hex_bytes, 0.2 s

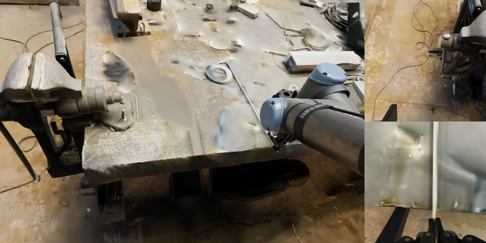R 421 689 432, 2 100 -8, 96 1 28, 5. L -454 337 169, -16 88 45, 95 0 33, 88. Camera 712, 12 80 58, 99 -15 0

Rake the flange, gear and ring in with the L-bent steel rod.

76980680B8047FF7ECFFC800800800800800800000
